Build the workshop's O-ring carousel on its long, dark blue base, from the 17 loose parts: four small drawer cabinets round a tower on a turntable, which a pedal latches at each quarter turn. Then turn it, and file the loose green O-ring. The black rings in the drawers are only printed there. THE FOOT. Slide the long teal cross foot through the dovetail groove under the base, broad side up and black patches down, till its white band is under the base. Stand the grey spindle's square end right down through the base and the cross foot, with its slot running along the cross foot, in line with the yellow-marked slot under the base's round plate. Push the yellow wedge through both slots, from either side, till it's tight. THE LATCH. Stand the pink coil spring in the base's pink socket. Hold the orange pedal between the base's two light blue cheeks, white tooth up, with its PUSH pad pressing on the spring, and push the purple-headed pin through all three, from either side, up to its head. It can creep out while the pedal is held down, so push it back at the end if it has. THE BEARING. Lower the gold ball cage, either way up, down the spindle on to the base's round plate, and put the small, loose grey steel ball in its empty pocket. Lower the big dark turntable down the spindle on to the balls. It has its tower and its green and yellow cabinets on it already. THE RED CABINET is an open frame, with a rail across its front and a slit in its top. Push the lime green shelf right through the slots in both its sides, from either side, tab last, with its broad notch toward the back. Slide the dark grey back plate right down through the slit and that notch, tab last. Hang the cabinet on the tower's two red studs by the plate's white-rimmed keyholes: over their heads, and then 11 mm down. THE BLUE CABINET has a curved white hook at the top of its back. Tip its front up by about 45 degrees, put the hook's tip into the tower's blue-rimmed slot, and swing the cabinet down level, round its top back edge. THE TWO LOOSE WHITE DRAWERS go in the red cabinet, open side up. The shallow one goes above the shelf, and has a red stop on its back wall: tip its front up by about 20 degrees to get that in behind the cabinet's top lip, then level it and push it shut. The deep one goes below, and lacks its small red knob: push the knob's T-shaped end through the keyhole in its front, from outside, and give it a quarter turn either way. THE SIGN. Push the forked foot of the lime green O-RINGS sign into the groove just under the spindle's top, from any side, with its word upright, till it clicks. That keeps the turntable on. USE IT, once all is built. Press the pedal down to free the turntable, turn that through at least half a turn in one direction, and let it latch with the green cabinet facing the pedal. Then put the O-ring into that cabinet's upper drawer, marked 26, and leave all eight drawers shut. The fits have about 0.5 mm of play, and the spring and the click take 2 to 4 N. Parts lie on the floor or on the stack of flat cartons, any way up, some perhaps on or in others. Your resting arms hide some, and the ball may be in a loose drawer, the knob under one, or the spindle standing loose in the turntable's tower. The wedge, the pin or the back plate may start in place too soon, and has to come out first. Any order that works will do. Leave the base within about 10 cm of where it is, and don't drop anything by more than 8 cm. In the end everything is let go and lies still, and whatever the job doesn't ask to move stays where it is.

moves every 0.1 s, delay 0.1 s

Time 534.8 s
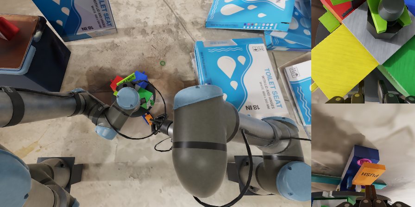C571 R496715301442571540444500417001 L473700317494597525594497533023

L495499501500506500500
L495499501500506500500
L495499501501504500500
L496499501500504500500
L496499501500504500500
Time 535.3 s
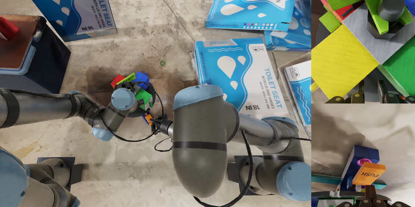C571 R496715301442571540444500417001 L471700317497597526597497525023

L496499501500504500500
L496499502501503500500
L497499502501503500500
L497499502500503500500
L497499501500503500500
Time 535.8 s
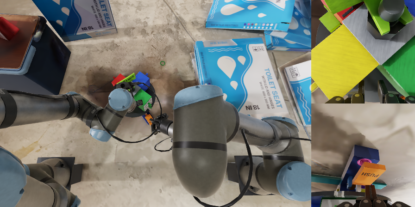C571 R496715301442571540444500417001 L470700317498597526598497518023

L496499501500503500500
L496499501500504500500
L496499502500504500500
L497499502500503499500
L497499502501503499500
